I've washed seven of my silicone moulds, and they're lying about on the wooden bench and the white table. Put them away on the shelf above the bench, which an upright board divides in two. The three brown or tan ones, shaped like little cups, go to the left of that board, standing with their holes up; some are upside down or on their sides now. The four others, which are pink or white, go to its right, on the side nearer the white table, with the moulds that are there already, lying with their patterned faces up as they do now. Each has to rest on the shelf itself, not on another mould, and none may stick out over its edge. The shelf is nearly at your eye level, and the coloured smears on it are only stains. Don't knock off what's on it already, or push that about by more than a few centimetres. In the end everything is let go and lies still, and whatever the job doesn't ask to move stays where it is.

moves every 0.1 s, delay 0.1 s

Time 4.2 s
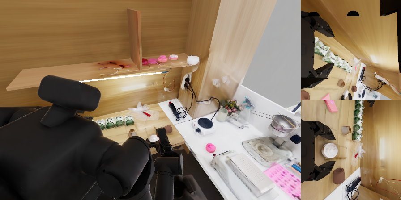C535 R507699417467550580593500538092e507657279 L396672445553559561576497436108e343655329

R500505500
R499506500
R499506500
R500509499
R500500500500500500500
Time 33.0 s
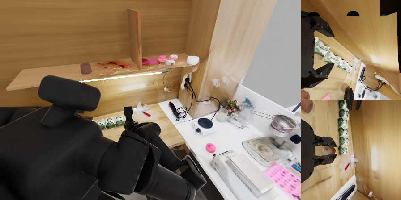C535 R468669425480560577597501525013e535643316 L396672445553559561576497436108e343655329

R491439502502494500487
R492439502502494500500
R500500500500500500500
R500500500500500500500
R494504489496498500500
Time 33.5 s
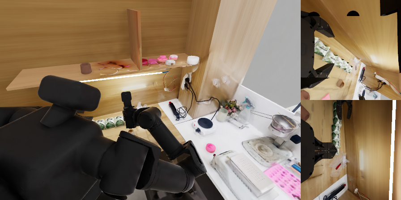C535 R465653425475559577595501530000e536638324 L396672445553559561576497436108e343655329

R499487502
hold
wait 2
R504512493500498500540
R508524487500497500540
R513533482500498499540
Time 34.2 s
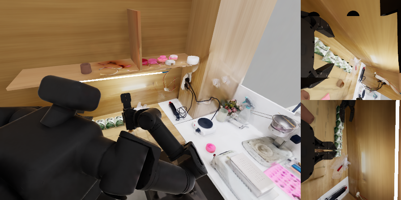C535 R465654423473559576595501533015e537638322 L396672445553559561576497436108e343655329

R512533481500498500540
R511532481499498500540
R507522486498499499540
R505518488499499500528
R504516491500499500516
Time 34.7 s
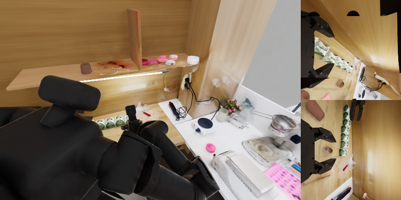C535 R470666417471558576593500536083e542638306 L396672445553559561576497436108e343655329

R505519489499499499507
R503514491
R503512492
R502510493499499500500
R502508494
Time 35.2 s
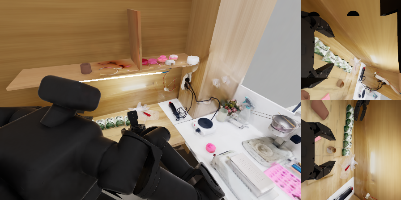C535 R472672413470558576593500537089e543636300 L396672445553559561576497436108e343655329

R503508495
R502508495
R502509495499499500500
R501507496
R502505497
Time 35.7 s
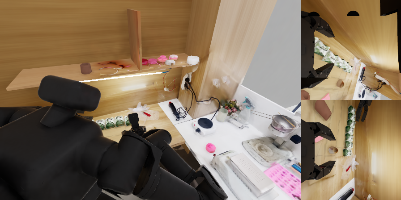C535 R473675412469558575593500538089e544635297 L396672445553559561576497436108e343655329

R501503498
R501503499
R501502499
R501502499
R501502499
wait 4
R496510507500500500487
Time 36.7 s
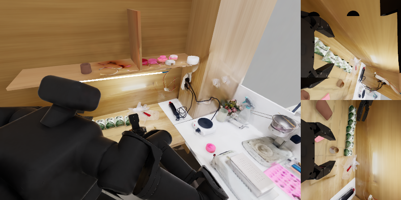C535 R473675411469559575593500538089e544635297 L396672445553559561576497436108e343655329

R492521514500500500487
R489527518500500501489
R489526519500500501495
R491523517
R494512511
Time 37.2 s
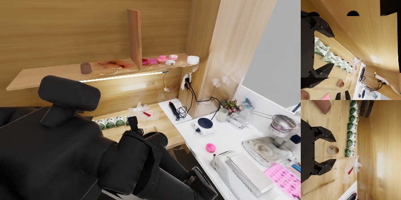C535 R469688419469559575593500538077e539641301 L396672445553559561576497436108e343655329

R495509509
R495510510
R495511510
R496508508
R497505507
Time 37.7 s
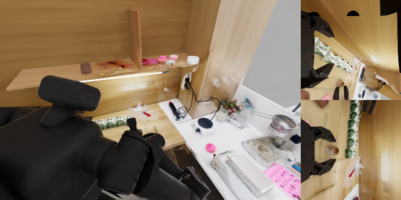C535 R468693422469559575593500538077e535644304 L396672445553559561576497436108e343655329

R497504506
R497504506
R497503506
R498503505
R498502505
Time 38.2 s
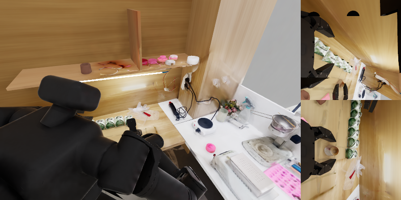C535 R467696425469559575593500538077e534646306 L396672445553559561576497436108e343655329

R498501504500500500460
R498499503501500500460
R499498502501500500460
R499499501500500500460
R499499500500500500460
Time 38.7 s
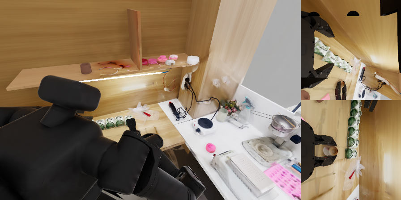C535 R466697426469558575593500538040e533646307 L396672445553559561576497436108e343655329

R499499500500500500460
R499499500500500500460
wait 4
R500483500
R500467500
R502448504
